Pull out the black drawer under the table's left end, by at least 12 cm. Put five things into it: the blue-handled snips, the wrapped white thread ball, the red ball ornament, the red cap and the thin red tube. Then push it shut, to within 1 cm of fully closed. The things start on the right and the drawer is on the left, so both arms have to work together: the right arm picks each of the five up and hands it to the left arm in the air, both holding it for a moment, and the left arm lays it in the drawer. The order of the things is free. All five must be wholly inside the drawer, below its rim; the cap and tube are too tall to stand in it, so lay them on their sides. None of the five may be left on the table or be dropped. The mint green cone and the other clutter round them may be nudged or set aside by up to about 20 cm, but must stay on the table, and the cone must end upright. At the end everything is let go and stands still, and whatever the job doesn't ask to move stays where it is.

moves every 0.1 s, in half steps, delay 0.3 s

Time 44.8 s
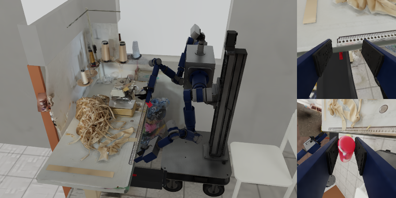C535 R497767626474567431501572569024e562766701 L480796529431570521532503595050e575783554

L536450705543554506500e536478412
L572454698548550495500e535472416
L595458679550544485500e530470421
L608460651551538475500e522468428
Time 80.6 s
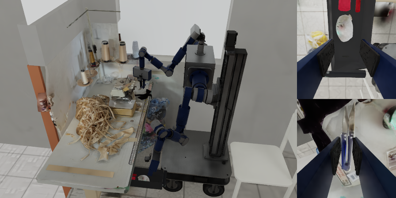C535 R486800730500600499413500549018e543764735 L503810509480598503513500599043e551780549

R500484500 L520482497
R500488500 L516484498
R498494500 L508492499
hold
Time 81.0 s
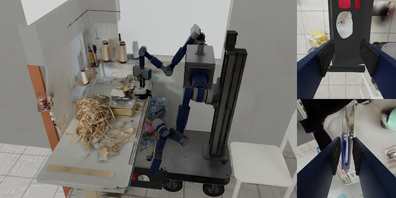C535 R486798730500600499413500549018e543763735 L506807509480598503513500599043e551780548

hold
hold
hold
R502502500504500501490e504504497
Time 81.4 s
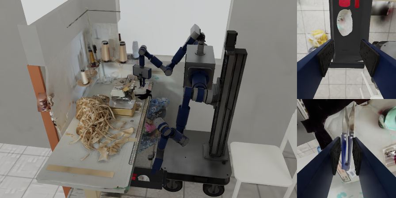C535 R486797730500600499413500549018e543763735 L508806509480598503513500599043e551780548

R504510497511500509490e519516493
R507514491521498517490e539532489
R511514478526498527490e556542484
R515504462523496535490e570548480
R523490444518492542490e582548479
R530472427509490547490e588544478
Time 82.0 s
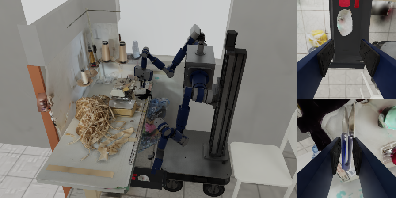C535 R487798729490599511413486548018e548767733 L508806509480598503513500599043e551780548

R539458418498490547490e588538478
R545448419490492542490e582530481
R545444429485492534490e570520482
R539452448483494527490e557514488
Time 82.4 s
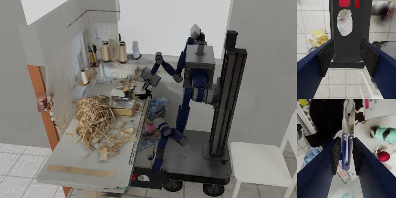C535 R492794716459589519421455541018e564776729 L508806509480598503513500599043e551780548

R524470470488498516490e535508493
R509488489497500506490e512502496
R502498498
hold
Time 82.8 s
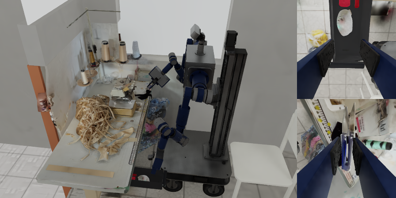C535 R500784704439579509431441543018e577780726 L508806509480598503513500599043e551780548

hold
hold
R499500496498500498490e500500498
R498504484492500499490e501500496
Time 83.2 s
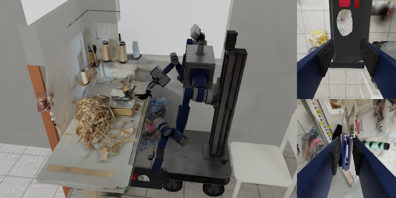C535 R501783703437577508432440543018e579781726 L508806509480598503513500599043e551780548

R496508468484502500490e505500495
R495512452478504499490e507500493
R496514440471506496490e509500489
R498516426463506493490e510500486
R498514415456508492490e514500486
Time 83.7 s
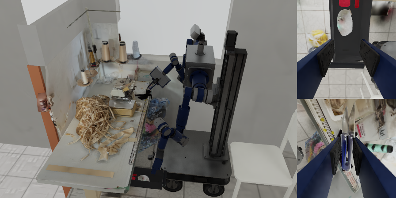C535 R500784698437578503433444549018e579781725 L508806509480598503513500599043e551780548

R501512407450512489490e516500484
R504508398445514485490e516500484
R508502396441516482490e518500483
R512494393438518476490e518500481
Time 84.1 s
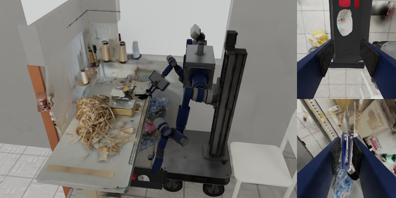C535 R500787682441579483434465567018e582781722 L508806509480598503513500599043e551780548

R514486395436520473490e517498479
R512476399433522469490e520498481
R512468408433522465490e518498481
R509460416434522463490e516498482
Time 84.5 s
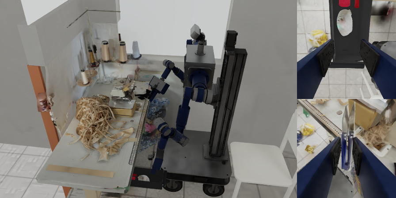C535 R502786657449572452445516582018e585780718 L508806509480598503513500599043e551780548

R504456427436522460490e516496482
R499452437438522458490e514496482
R497450450442520458490e512496484
R495452462448518461490e512496484
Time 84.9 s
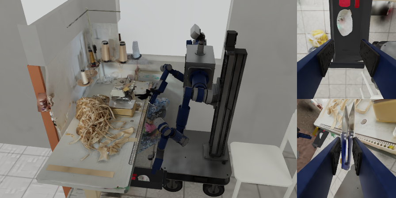C535 R503779641456558431467561572018e589780715 L508806509480598503513500599043e551780548

R490456473453516464490e512496486
R489462481459514469490e511498488
R490470487468510474490e507498493
R493478491477508481490e505498493
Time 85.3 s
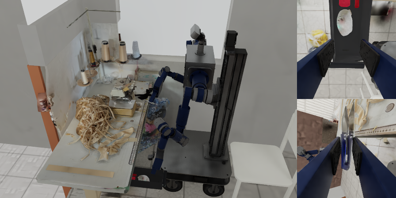C535 R502769631460538417499591542018e591779711 L508806509480598503513500599043e551780548

R495488497486504490490e503500495
R498496500495502495490e502500498
hold
hold
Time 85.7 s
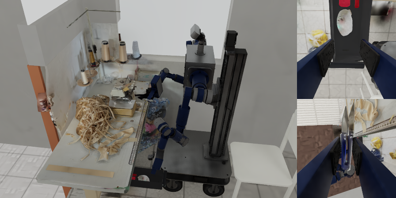C535 R501763628459526413518596521018e593779710 L508806509480598503513500599043e551780548

hold
hold
L496502503e500500500
L490506514504502501500e504502501
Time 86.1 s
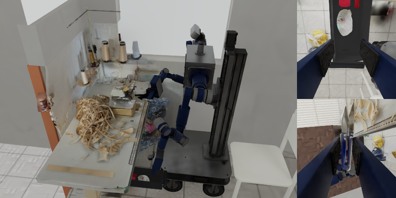C535 R500763628459526413519596520018e593779709 L508806509480598503513500599043e551780548

L482512531511504505500e508502503
L475516550517506506500e515504506
L469520567521508507500e519506507
L465522586527508506500e526508511
L466520606533508506500e528508512
L472516621539508507500e532508516
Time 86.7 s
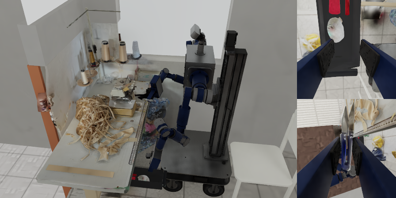C535 R500763628459526413519596520018e593779709 L503808517476596512517492598043e553781548

L478508636545506504500e537508517
L488498649550504499500e539506517
L499486656554504497500e539506517
L510470658559502492500e541504519
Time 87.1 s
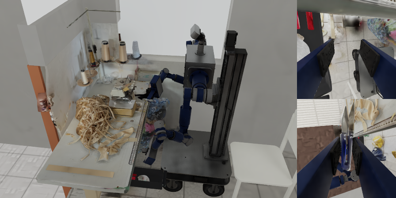C535 R500763628459527413520596520018e593779709 L496811540473588538523468592043e559782551

L519454655563502487500e541504519
L526440648563502485500e541502519
L533426635564502479500e541502519
L534416618563502475500e537500517
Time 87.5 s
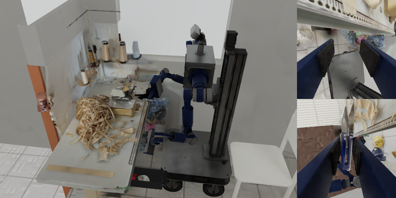C535 R500763628459526413520596520018e593779709 L496806573477566571522432570043e567783555

L534408600559502476500e537498517
L535406580557502474500e534498515
L531410560553504473500e532498514
L526418543547504473500e526498513
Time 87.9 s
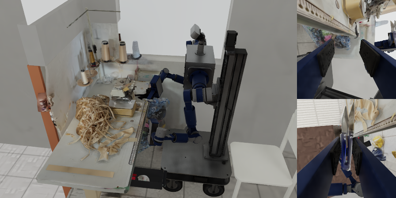C535 R500763628459526413520596520018e593779709 L502790600485529594510405531043e575784558

L520426530539504478500e524498511
L515440520532504481500e519498509
L510456511522502487500e513498506
L507476505513502492500e509498505
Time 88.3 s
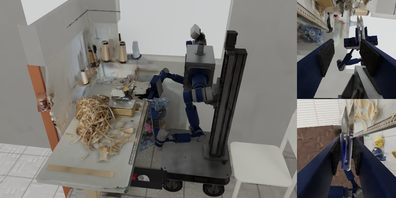C535 R500763628459526413520596520018e593779709 L508771612490495599491401494043e581783561

L502492502506502497500e504500501
hold
hold
hold
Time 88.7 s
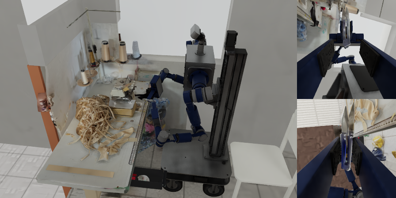C535 R500763628459526413520596520018e593779709 L510764614491482598483403480043e583783562

hold
L499496520
L497494535
L495494535
L497498523
L496498517
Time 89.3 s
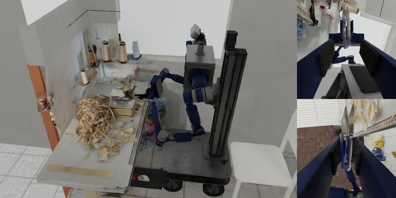C535 R500763628459526413520596520018e593779709 L510763617491481598482404480043e583783564

L497498519
L498498516
L498498514
L498498512
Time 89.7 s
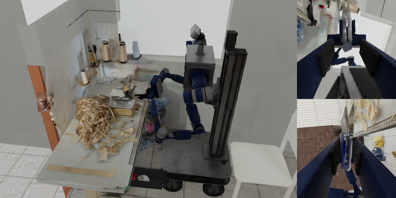C535 R500763628459526413520596520018e593779709 L509763623491481598482404480043e583782568

L499498510
L499498508
L497500508
L497500508
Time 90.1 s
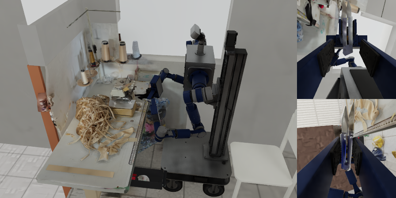C535 R500763628459526413520596520018e593779709 L509762625491481598482404480043e583782570

L499498506500500500460
L500498502500500500460
L500500500500500500480
L500500500500500500483
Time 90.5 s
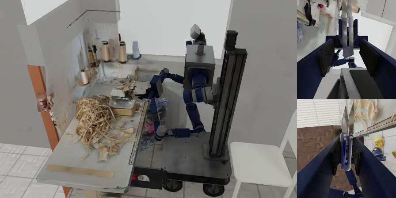C535 R500763628459527413519596520018e593779709 L509762626491481598482404480032e583782571

L500500500500498500483
L500500500500500500483
hold
hold
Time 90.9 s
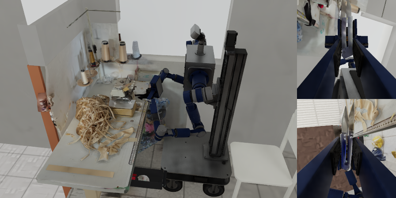C535 R500764628459527413519596520018e593779709 L509762627491481598481404480018e583782571

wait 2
R500500498498500500540
R500500500500500500540
R500500500500500502540
R500500500500500502529
R500500500500500500519
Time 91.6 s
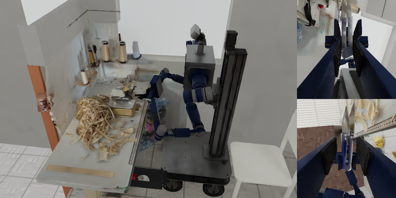C535 R500763628459526413520596520044e593779709 L508762627491481598482404480018e583782571

R500500500500498500505
hold
hold
hold
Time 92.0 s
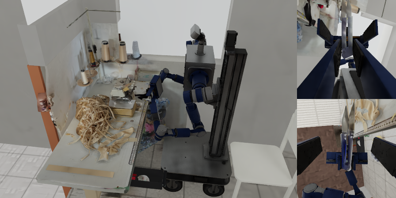C535 R500763628459526413519596520085e593779709 L508762627491481598482404480018e583782571

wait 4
L498520486492494501490e509500491
L494570444471484506490e529502460
L497626387443476512490e549500419
L505656330420472519490e565490388
L515654284403478527490e575476369
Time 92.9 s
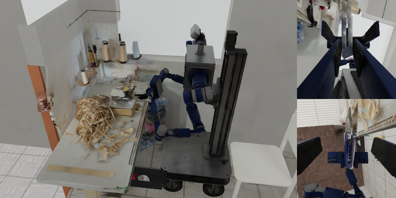C535 R500763628459526412519596520085e593779709 L508765624488486598484403484018e585782568

L523624257393488531490e570460361
L523578257393500531490e561448369
L519532283403510529490e545444385
L512502335424514523490e530450411
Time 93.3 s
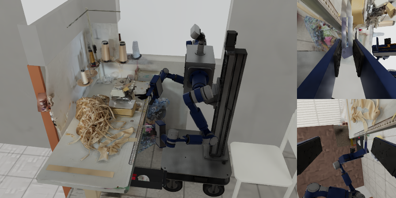C535 R500763628459526412519596520085e593779709 L509795586469541586499410543018e598778546

L507494402455510512490e515466445
L503496463482506504490e505486477
L501498494
hold
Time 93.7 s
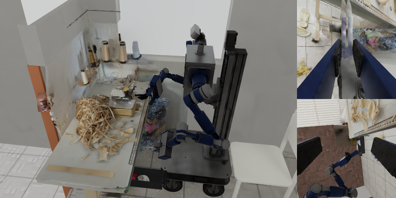C535 R500763628459526412519596520085e593779709 L512802546460578549516453587018e607769525

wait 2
L496508486496498501490e503496495
L488526453482496504490e514484484
L480544416467498509490e526468470
L479550394455502510490e531456461
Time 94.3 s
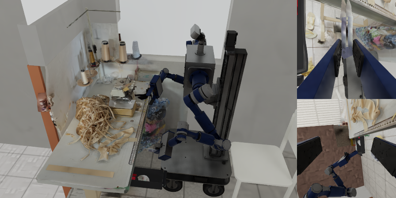C535 R500763628459526412519596520085e593779709 L512802543460579546518458589018e608767522

L481544394453506511490e529454460
L488532413459510510490e524458468
L495518446473508508490e515472480
L499506480490504503490e507488493
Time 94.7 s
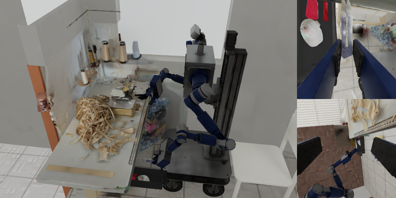C535 R500763628459526412519596520085e593779709 L508810525454585525521483596018e612761517

L501502496
hold
hold
hold
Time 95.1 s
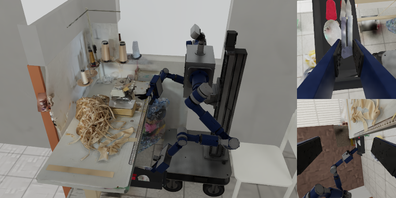C535 R500763628459526412519596520085e593779709 L507813516451586513525500597018e616756513

R493508511505502503500e502500500
R476530546520508511500e501502506
R454556593539512521500e498506514
R438576640556514529500e495508519
R434586683571518529500e495508523
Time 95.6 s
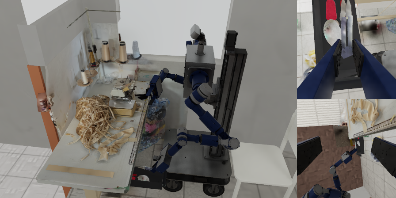C535 R499764631457528414517596523085e593779710 L507813516451586513525499597018e616755513

R443586718580520523500e494510529
R458574740585520519500e494510531
R479558747584518511500e494510531
R502538736575518502500e494508529
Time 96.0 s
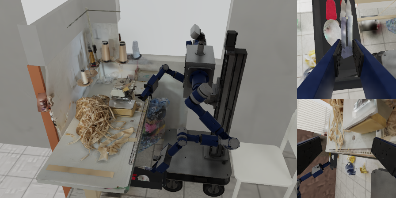C535 R487781663441552438504578562085e592781714 L507813516451586513525499597018e616755513

R518520703564518497500e495506525
R523508654548514495500e497504519
R517502591528508496500e498502512
R507500535510504499500e497502506
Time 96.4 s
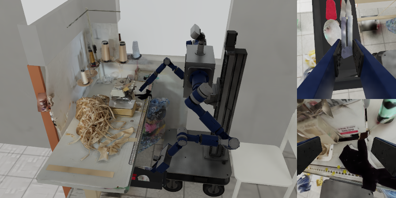C535 R484792713432572484510531595085e591783720 L507813516451586513525499597018e616755513

R501500506
hold
hold
hold
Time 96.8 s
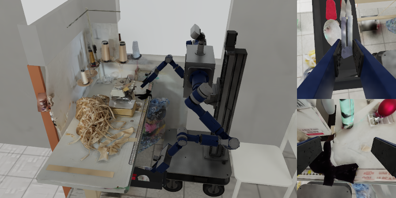C535 R487792730433575501516513598085e590783722 L507813516451586513525499597018e616755513

R490502516504502501500e496500503
R463506552515510506500e494500503
R436510592528518512500e490500503
R424508611538518515500e491500505
R428502607543514516500e491500505
R441494585538510515500e492500503
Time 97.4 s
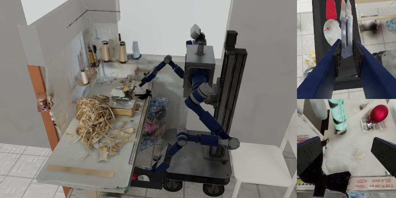C535 R479793740430570513522504597085e590783723 L507813516451586513525499597018e616755513

R465494551525504509500e494500501
R487498520510502503500e496500501
R499500504
hold
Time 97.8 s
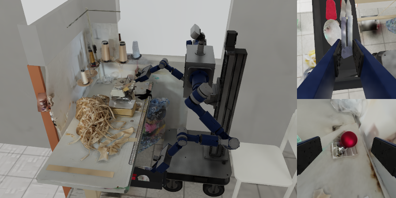C535 R468793757426558535530482594085e588783723 L507813516451586513525499597018e616755513

hold
hold
R492510503500500500481 L498512500
R487520506500500500481 L496524501
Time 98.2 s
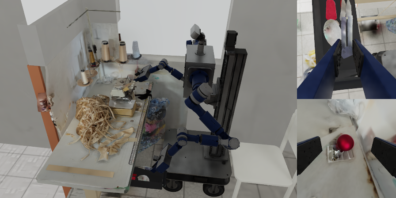C535 R467793759426556537530480593085e588783724 L507813516451586513525499597018e616756513

R485522508500500500493 L498528500
R489514506 L498518500
R489512506 L498518500
R485514506 L498524500
